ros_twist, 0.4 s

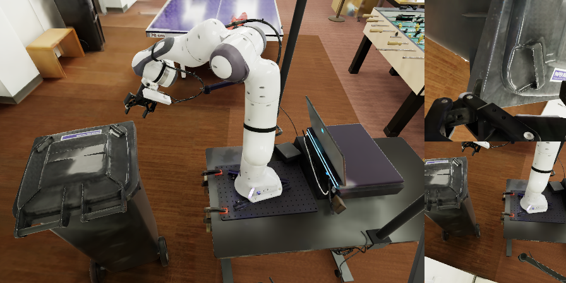R 298 527 281, -27 55 -79, -34 71 61, 88. Camera -615 241 1030, 68 -7 -73, -10 -100 0

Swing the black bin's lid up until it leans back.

twist: {linear: {x: 0.000, y: 0.000, z: 0.000}, angular: {x: 0.00, y: 0.00, z: 0.00}}
gripper: {position: 0.088}
